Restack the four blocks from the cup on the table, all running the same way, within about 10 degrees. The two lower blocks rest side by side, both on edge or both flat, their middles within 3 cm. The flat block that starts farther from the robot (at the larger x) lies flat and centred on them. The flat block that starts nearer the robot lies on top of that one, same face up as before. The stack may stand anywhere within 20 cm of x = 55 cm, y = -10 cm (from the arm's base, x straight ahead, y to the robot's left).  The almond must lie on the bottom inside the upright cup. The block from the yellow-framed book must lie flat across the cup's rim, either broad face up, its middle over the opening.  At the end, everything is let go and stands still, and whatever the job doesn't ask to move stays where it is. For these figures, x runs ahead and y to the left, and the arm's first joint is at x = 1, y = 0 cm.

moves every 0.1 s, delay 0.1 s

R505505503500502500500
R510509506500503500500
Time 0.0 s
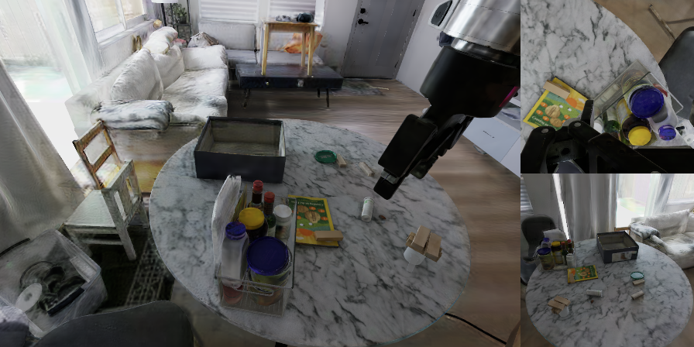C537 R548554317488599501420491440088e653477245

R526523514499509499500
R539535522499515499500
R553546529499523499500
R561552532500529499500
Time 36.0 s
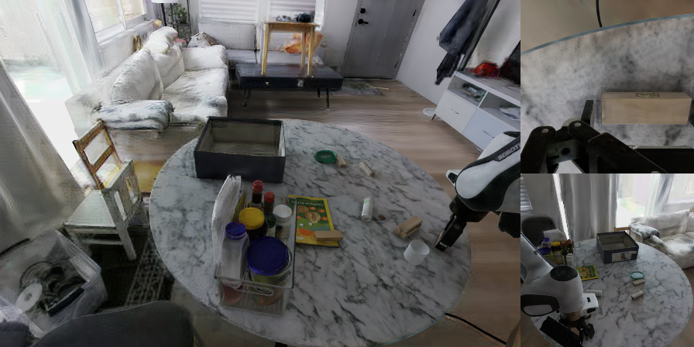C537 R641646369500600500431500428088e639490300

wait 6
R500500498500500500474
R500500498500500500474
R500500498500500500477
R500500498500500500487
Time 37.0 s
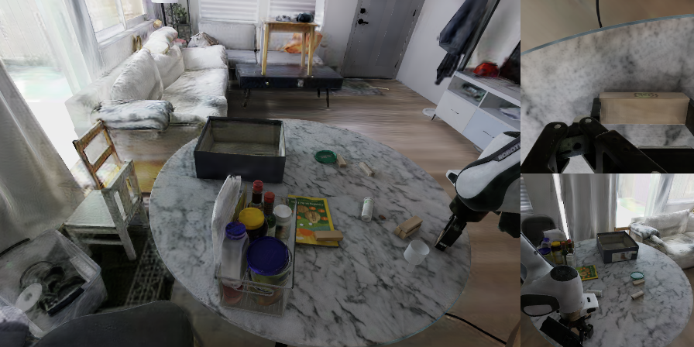C537 R641646369500600500431500428075e639489299

R500500498500500500487
R500500498500500500487
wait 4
R500494498
R500488498
R500470498500502500490
R500452499500504500490
R484443507500510500490
R468441513501516500490
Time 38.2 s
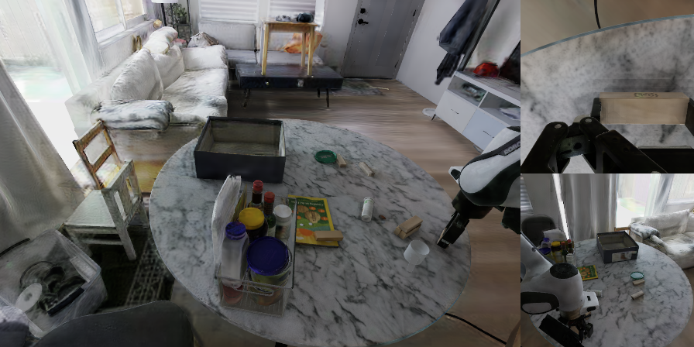C537 R641641369499600499429499429075e639488296

R451459518501518499490
R443478523501519498490
R450497523500515497490
R458510523499512497490
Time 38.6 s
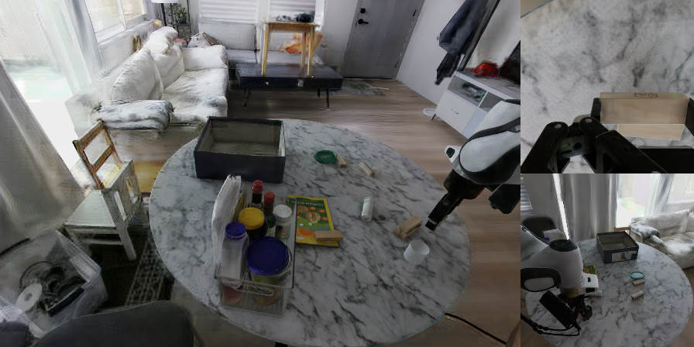C537 R627630373497600500419498441075e638484289

R475516520499508497490
R487518517499505497490
R496513514500504497490
R498507512500503497490
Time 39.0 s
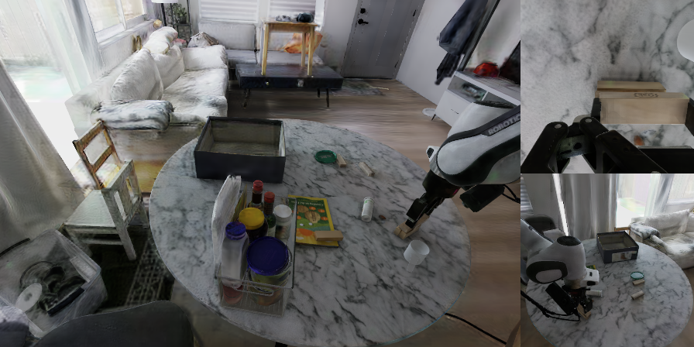C537 R619633375498600499416498447075e634486293

R498502512501503498490
R498499511502502498490
R498498510502502498490
R498499509501502498490
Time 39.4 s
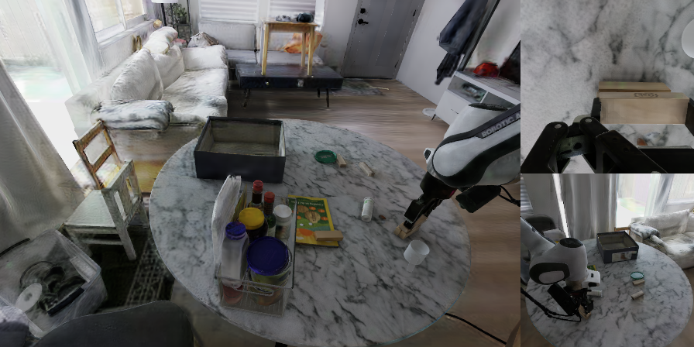C537 R619634376498600499415498447075e634487295

R499499508
R500500506
R502501503
R503501501
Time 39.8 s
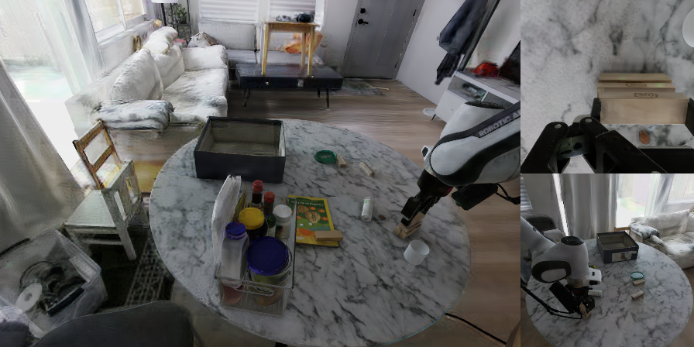C537 R618634378499600500414499449075e633488295

R502501500
hold
hold
R500499498
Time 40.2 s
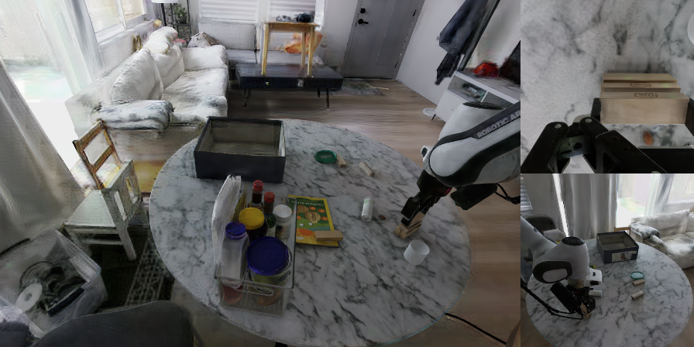C537 R618635378500600500414500449075e633488296

R500499498
R500499498
R500499499
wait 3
R500501500
R500504500
R500505500
R500506500
R499506500501500500514
R499505501501500500513
R499505501501500501513
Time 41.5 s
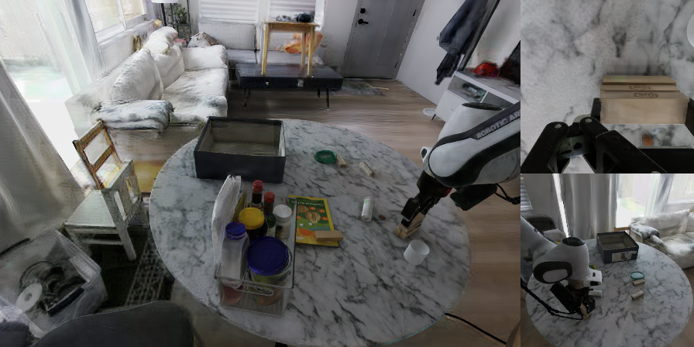C537 R618635378500600499414500449079e633488296

R499504502501500501505
R499504502
R499504502
R499503502
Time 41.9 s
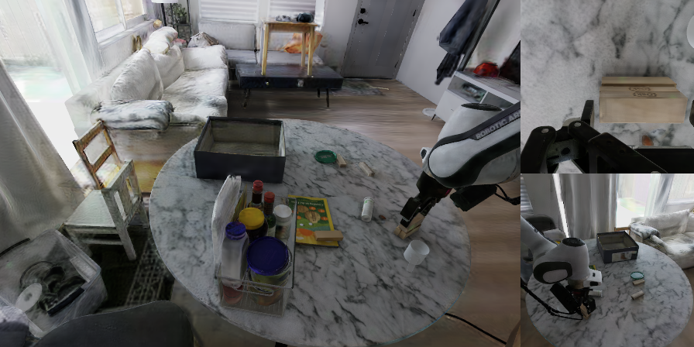C537 R618635378501600499414500449088e632488296

R499502502
R499501501
hold
hold
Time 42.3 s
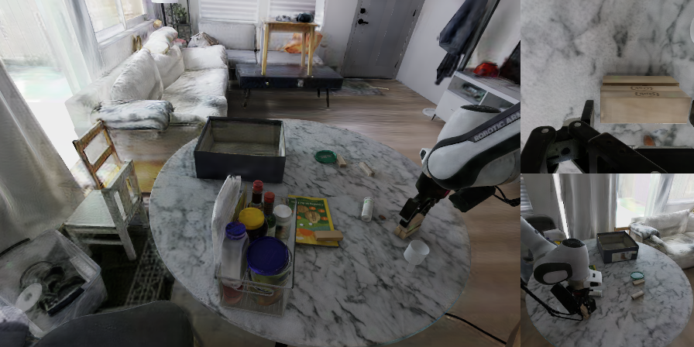C537 R618636378500600500414500449088e632489297

R500491500
R501483500
R493468506500494500485
R486454511500488500485
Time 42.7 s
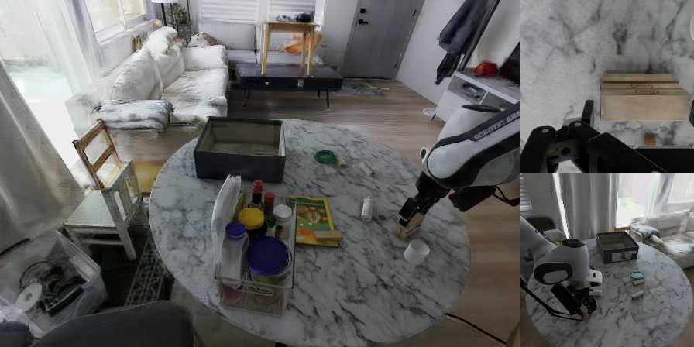C537 R618635379500600500414500449086e632489296

R472473521499478499464
R463496530498470498474
R468524526498470497466
R477546522497473497474
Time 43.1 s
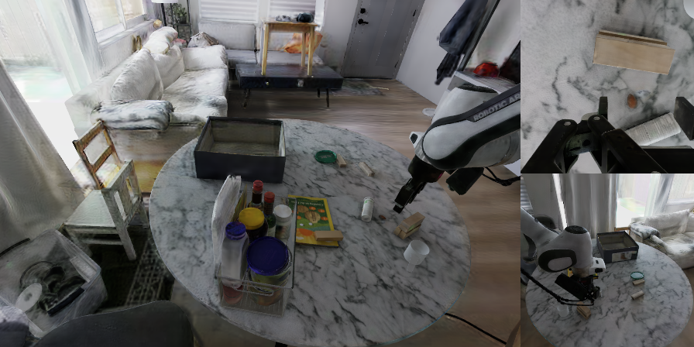C537 R609628386497600503425500433059e632488296

R491550515497481496484
R499544512498487497494
R503531510500492497500
R503520508500495498500
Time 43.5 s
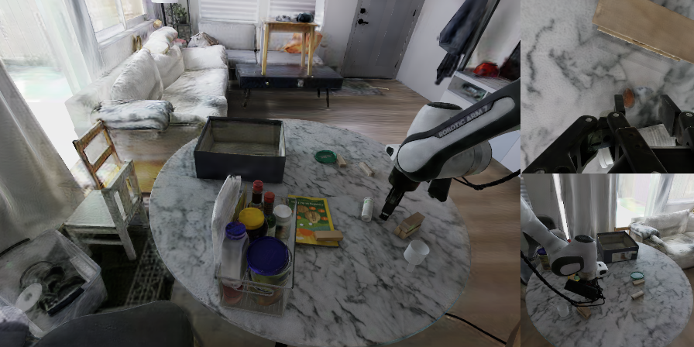C537 R604641389498600499439498421038e628496305

R502509506500496498500
R501503505500497498500
R502500504
R502499503
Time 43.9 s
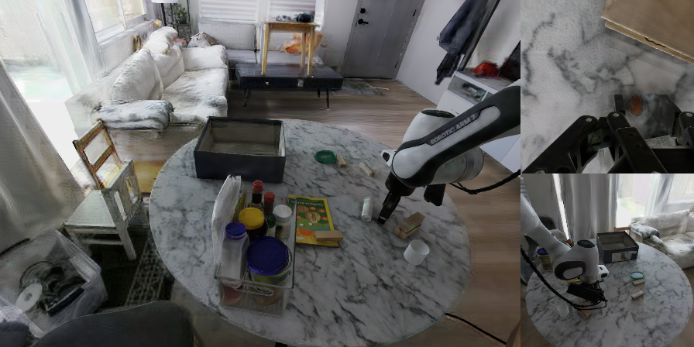C537 R604645390499600499440499420038e627499308

R503499502
R503499502
R503500502
R502500501
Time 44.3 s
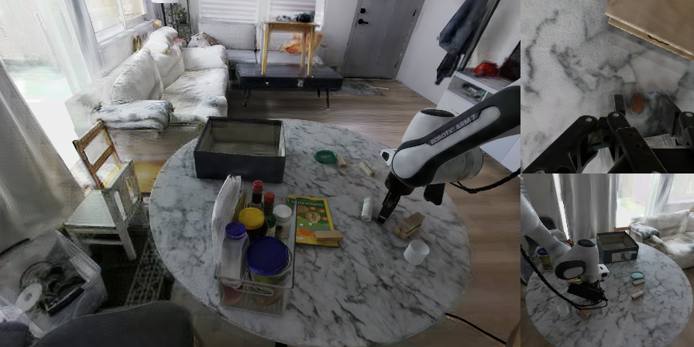C537 R604644390499600500441499419038e627499308

hold
hold
hold
hold
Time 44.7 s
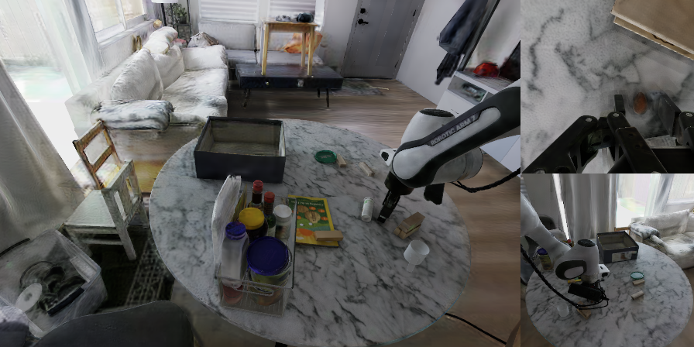C537 R605645391500600500443500418038e627499308

hold
R501499499500501500462
R501499499500501500462
R501499499500501500465
R500499499500501500475
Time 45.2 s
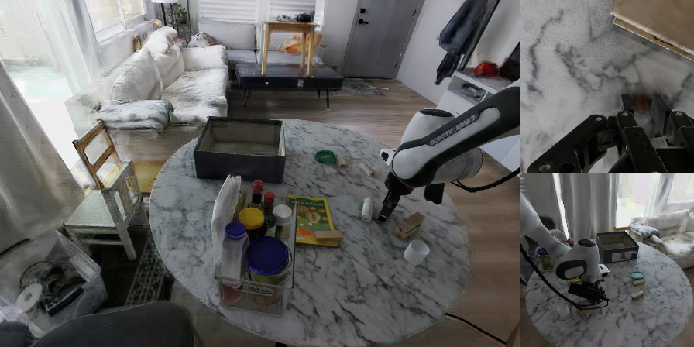C537 R605645391500600500442500418020e627499308

R500499499500501500484
R500499499500500500488
R500499499500500500488
R500499499500500500488
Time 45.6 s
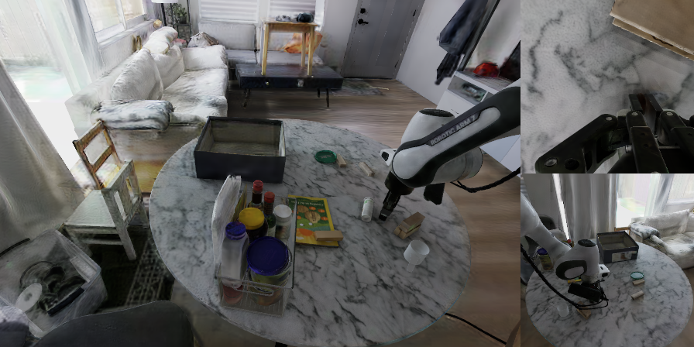C537 R605645391500600500442500419011e627499308

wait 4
R500493499
R500487499
R500468499500498500490
R500452499500496500490
R503438486500491500490
R506431472501486501490
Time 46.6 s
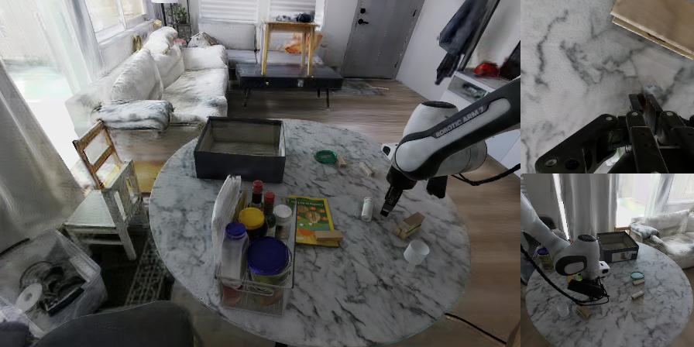C537 R605638391501600499443500418011e629495305

R511451446501481501490
R515474425500478501490
R517495414500478501490
R516507415501479501490
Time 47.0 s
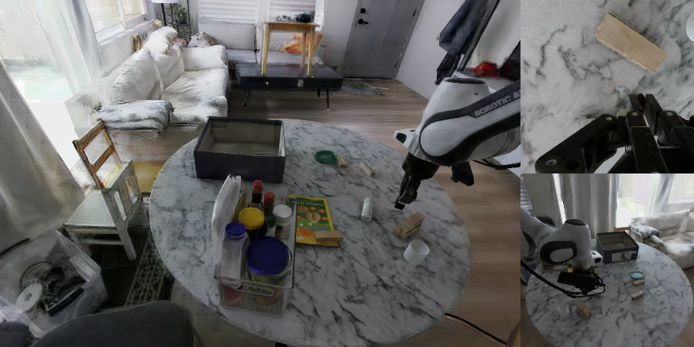C537 R607624379501600498456499410011e633486292

R513511430503483502490
R511512443504487502490
R507510463504491502490
R504509479504494502490
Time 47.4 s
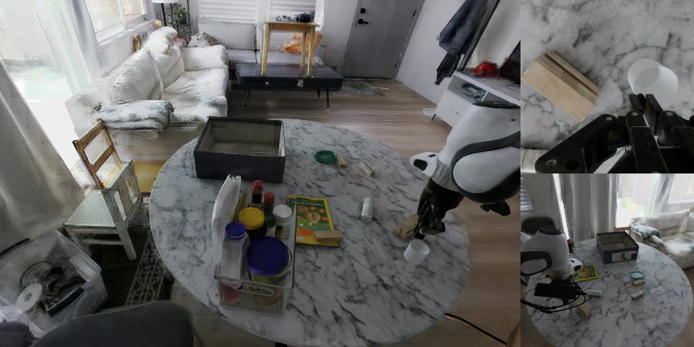C537 R611629358502600496468497405011e637481282

R501504492504495502490
R499501499504496502490
R498498502504497502490
R497497503504497502490
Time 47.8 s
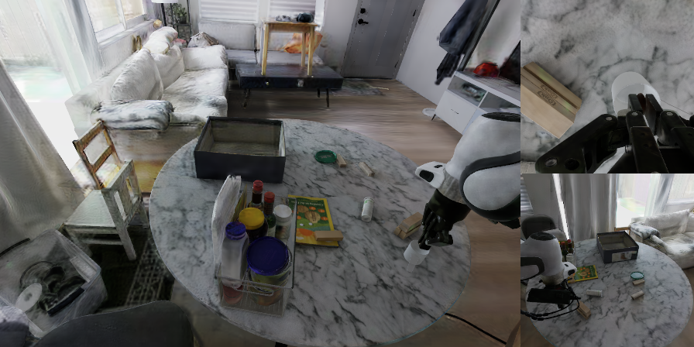C537 R612631354502600497470497405011e637481280

R497497503504497502490
R497497503503497502490
R498497502503497501490
R499497501
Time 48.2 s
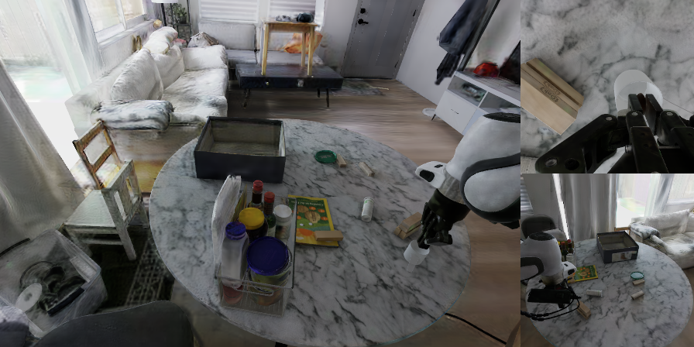C537 R612631355501600499472499404011e637480280

R499498500
hold
hold
hold
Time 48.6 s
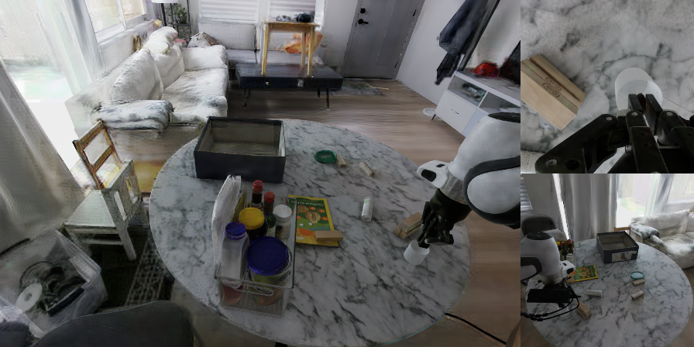C537 R611630355500600500473500404011e638480279

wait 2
R500504500
R500506500
R500507501
R500509501
R500508501
R500508502
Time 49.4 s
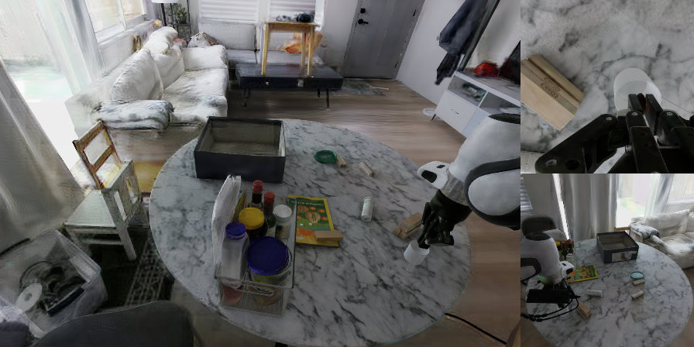C537 R611630354500600501473501404011e638480279

R499507502
R499506502
R499506502
R499506502
R500505502
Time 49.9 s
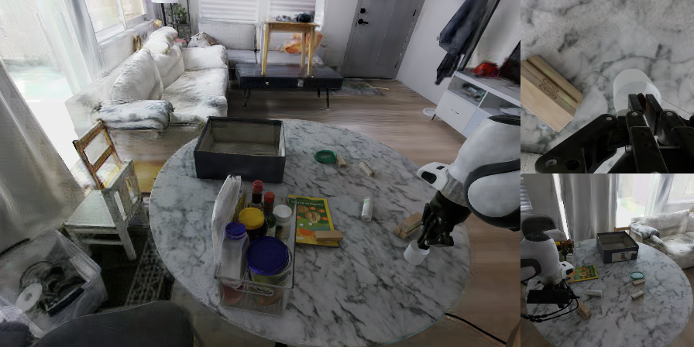C537 R612631354500600501473501404011e637480280

R499504502
R499502503
R499500503
R499499503
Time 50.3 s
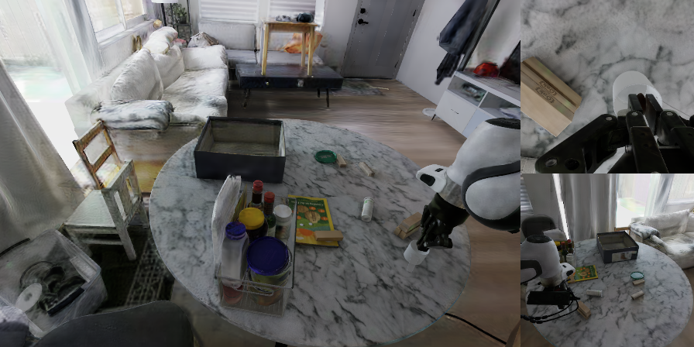C537 R612633354500600500473500404011e637481281

R499499502
hold
hold
hold
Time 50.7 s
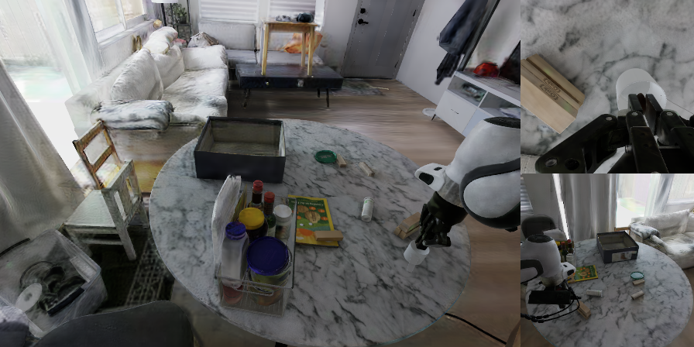C537 R611632355500600501473501404011e637481281

hold
R500499499499501500514
R500499499499501500509
R500499499499501500509
R501500499
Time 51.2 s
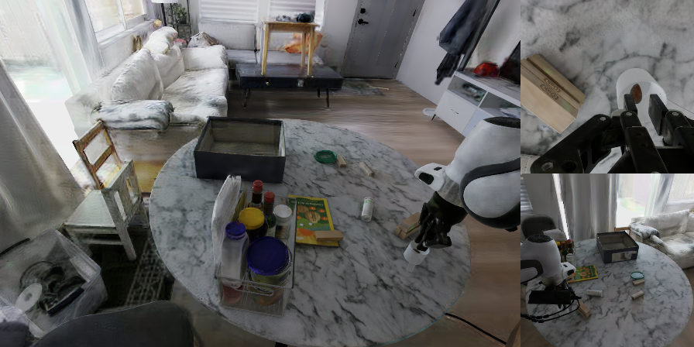C537 R611632355500600501473501404020e637481281

R501500498
hold
hold
hold
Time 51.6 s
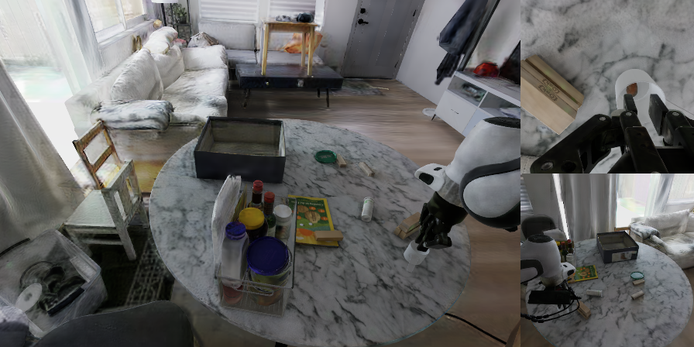C537 R611632355500600500473500404020e637481281

hold
hold
R499492501
R497484501
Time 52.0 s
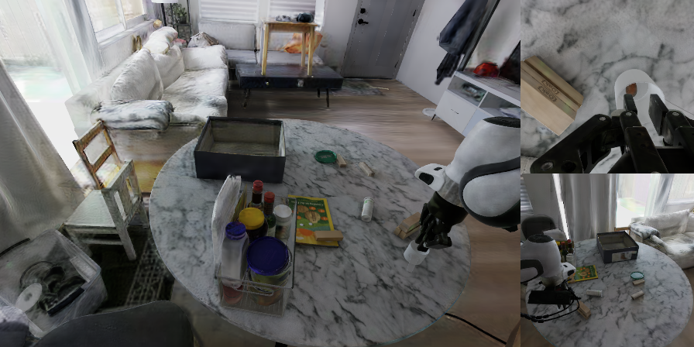C537 R611632355500600500473500404020e637481281

R479478505500498500509
R460473509501495501509
R436483513501490501526
R420497515501486500519
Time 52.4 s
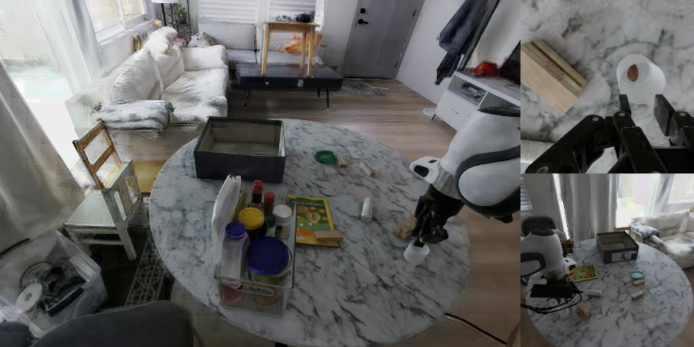C537 R606628357500600499475499403031e636481281

R412511517500483500538
R410523520500481499528
R415530524499482498533
R419532527500483498524
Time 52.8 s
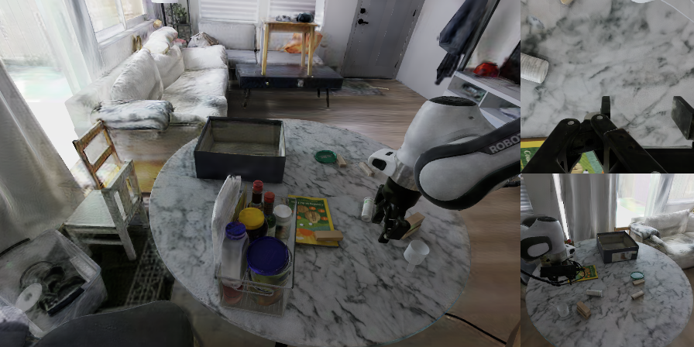C537 R580627360498600500492500400065e629484285

R433534525500486498518
R444536523500489498509
R465533517501493498500
R480529513501496498500
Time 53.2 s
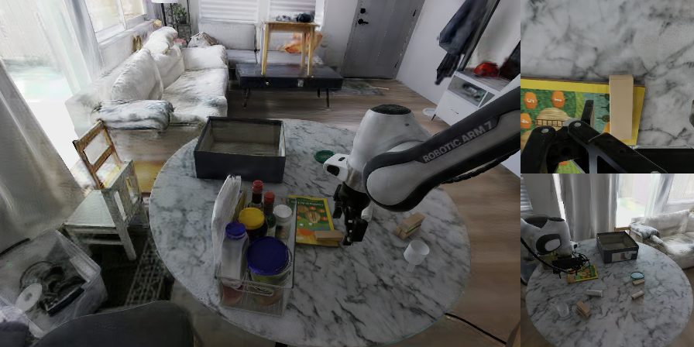C537 R559635365498600499505499400088e619493296

R492520509501498498500
R497512507502498498500
R499505506502498498500
R500503505502499498500
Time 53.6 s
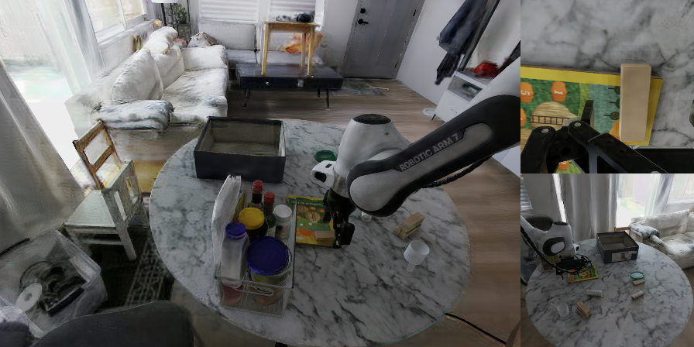C537 R556640366499600498507498400088e615498301

R500502503
R501503502
R501503501
R500503501
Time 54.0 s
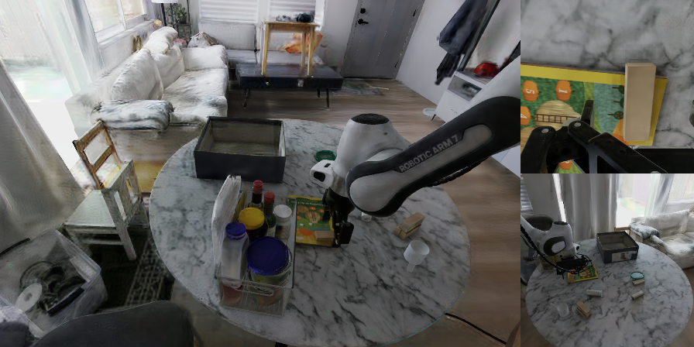C537 R556640367500600499507499400088e615498301

hold
hold
hold
hold
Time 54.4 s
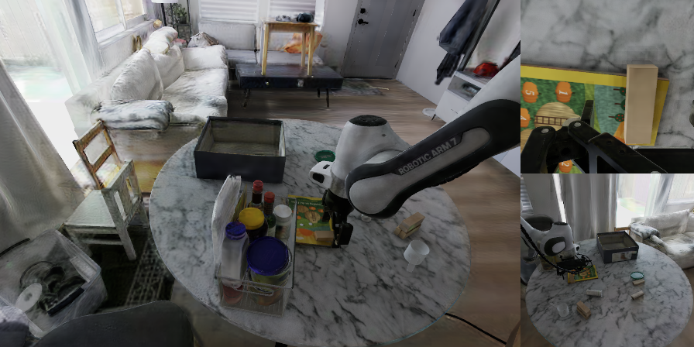C537 R556641368501600499507499400088e614498301

hold
hold
R501499499500500501460
R501500499500500501460
R501500499500500501460
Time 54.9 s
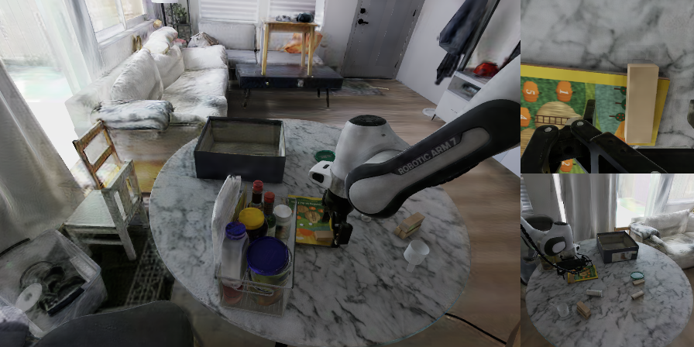C537 R556641368501600499507499400080e614499301

R501500499500500501460
R501500499500500501460
R501499499500500501460
R501500499500500501467
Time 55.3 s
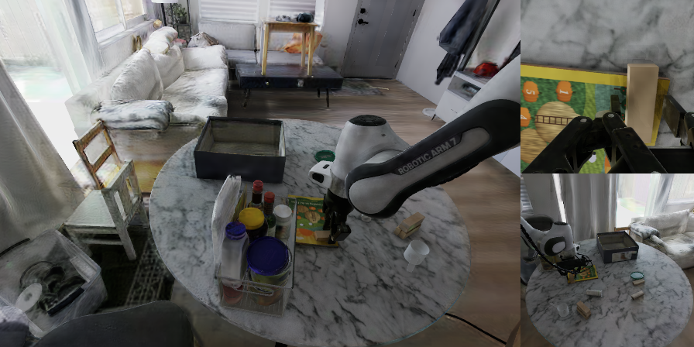C537 R556641368501600499507499400040e614499301

R501500499500500501477
R500500499500500501487
R500500499500500501488
R500500499500499501488
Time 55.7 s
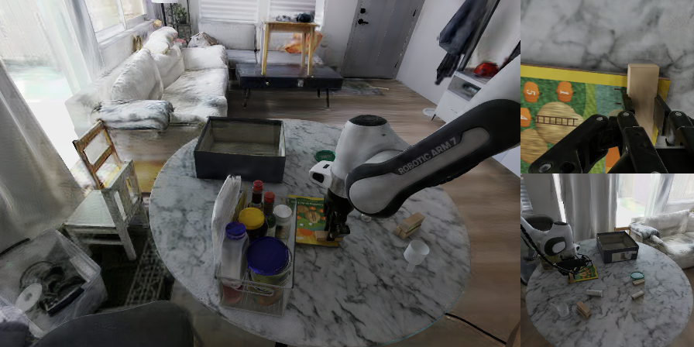C537 R556641368501600499507499400024e614499301

R500500499500499500488
hold
hold
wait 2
R501492498
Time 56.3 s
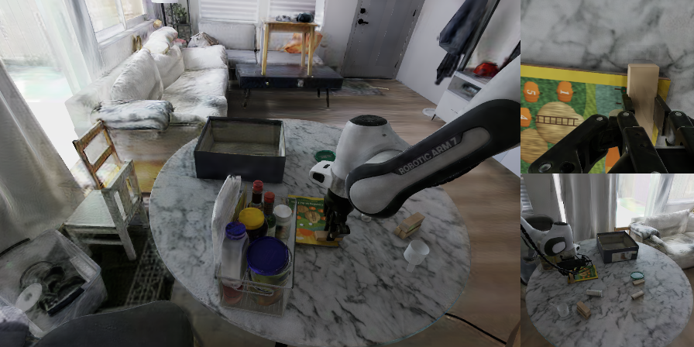C537 R556641368500600500507500400024e615498301

R502485498
R518471495
R534458492
R560457486500501500490
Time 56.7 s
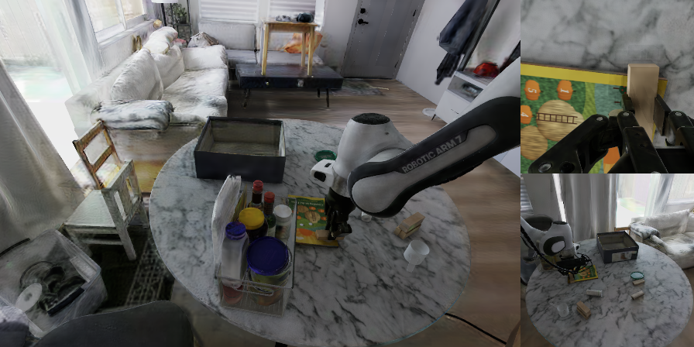C537 R557639368500600500508500400024e616496300

R581460479
R594466473499502500490
R598471471499503500490
R593475472
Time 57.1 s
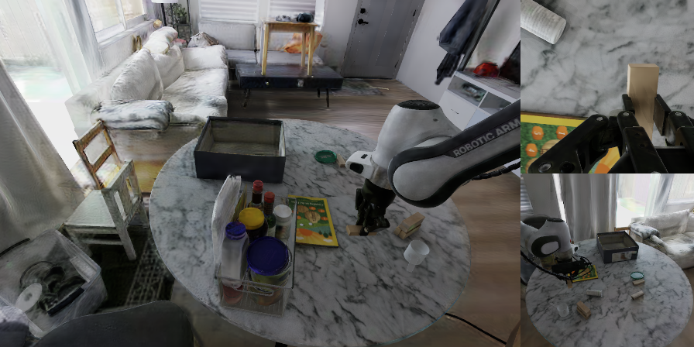C537 R579630364501600499507499400024e627487291

R587477474
R570488479
R556498483
R533506490
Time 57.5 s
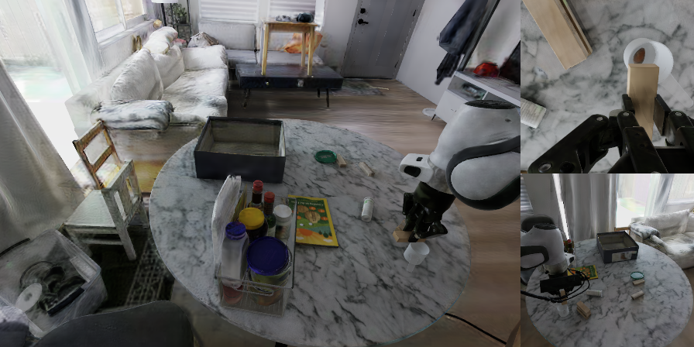C537 R605627357501600498506498400024e636481280

R516510496
R504506502
R498502506
R497499508
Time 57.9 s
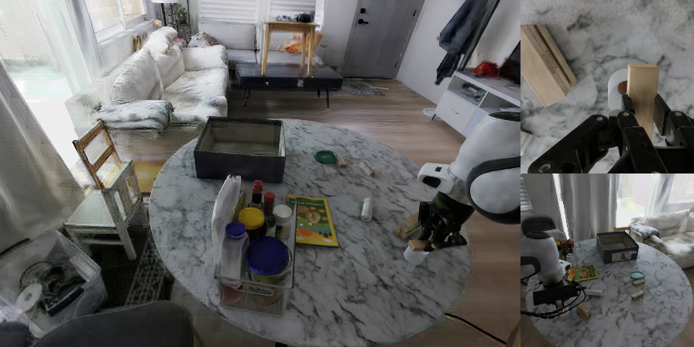C537 R612630353501600499506499400024e638480278

R497498509
R497498509
R497498509
R497499508
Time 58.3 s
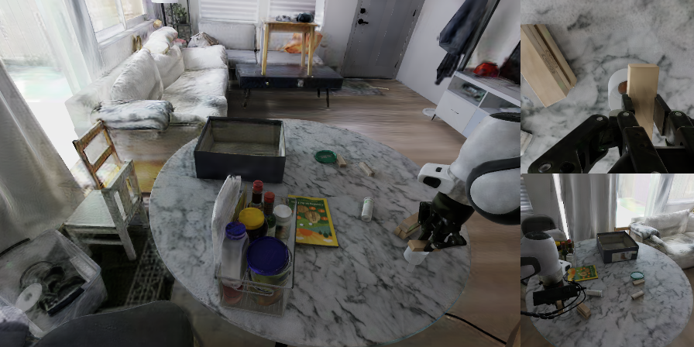C537 R612630353500600499506499400024e638480278

R498499507
R498500506
R499500503
hold
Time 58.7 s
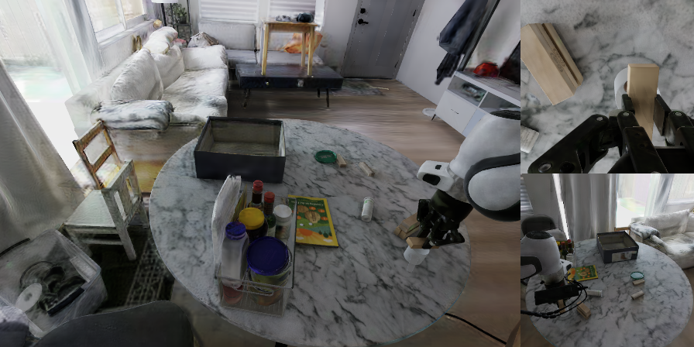C537 R611629355500600500505500400024e638480279

hold
hold
hold
hold
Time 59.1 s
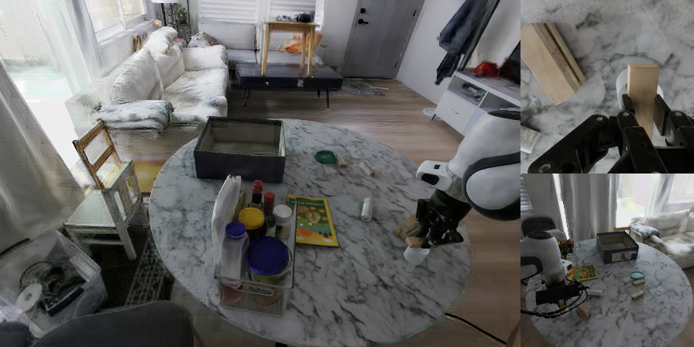C537 R611630355500600500506500400024e638480279

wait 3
R500502499
R500505499
R500506499
R500507499
R500506500500501500523
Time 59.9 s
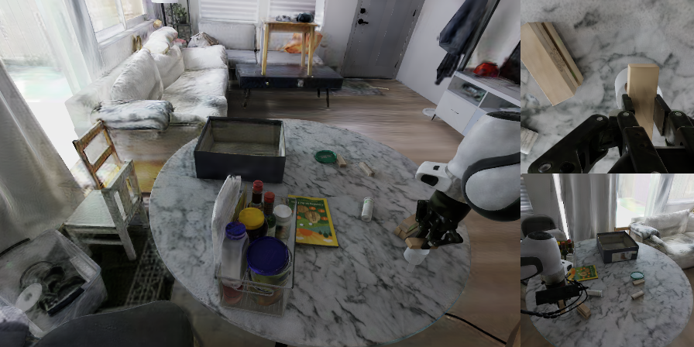C537 R611630355500600499506499400024e638480280

R500504501501501500523
R499503502501501500522
R499502503501500500513
R499502503
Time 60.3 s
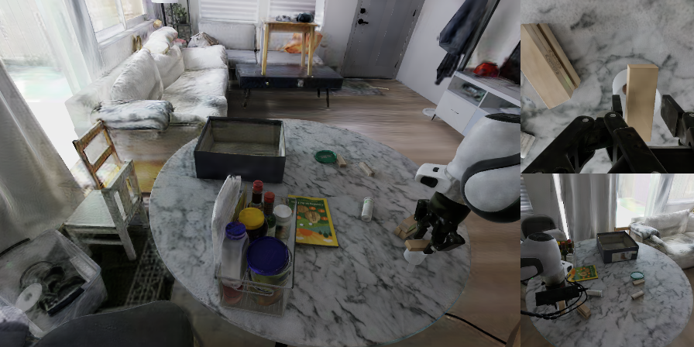C537 R611631354500600499505499400044e637480280

R499502503
R499502503
R499501502
hold
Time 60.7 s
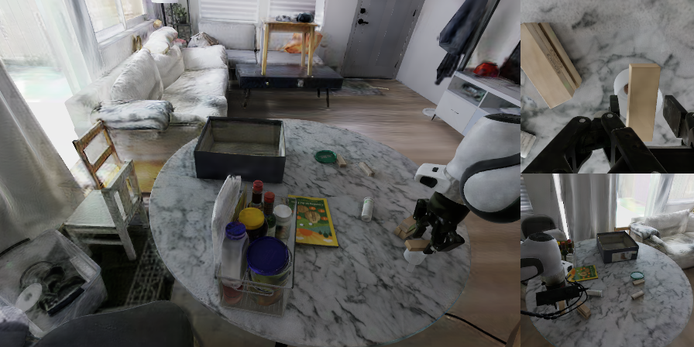C537 R611631355500600499506499400046e637481281

hold
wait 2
R500492500
R500483500
R501468499500501500534
